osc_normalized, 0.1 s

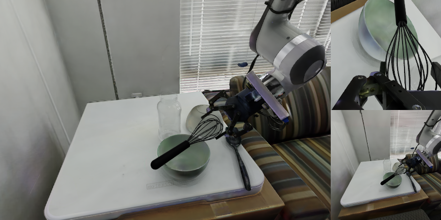R 572 69 105, 43 73 -53, 79 -2 61, 70. Camera 311 470 448, 65 -56 -51, -67 -74 -4

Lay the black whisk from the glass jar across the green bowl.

[0.000, 0.000, 0.000, 0.000, 0.000, 0.000, 0.32]
